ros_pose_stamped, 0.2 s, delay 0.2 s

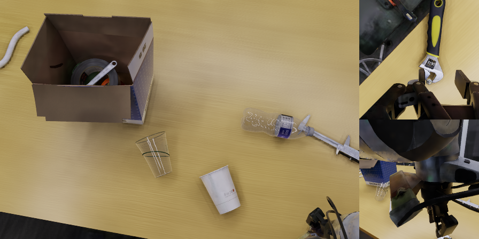R 309 -104 99, 0 0 -100, 68 73 0, 47. Camera 219 216 989, 33 7 -94, 21 -98 0
pose: {position: {x: 0.3089, y: -0.1041, z: 0.0987}, orientation: {x: -0.368, y: -0.930, z: 0.000, w: 0.002}}
gripper: {position: 0.0469}

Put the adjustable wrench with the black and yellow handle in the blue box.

pose: {position: {x: 0.2873, y: -0.0858, z: 0.0620}, orientation: {x: -0.373, y: -0.928, z: -0.002, w: 0.002}}
gripper: {position: 0.0463}
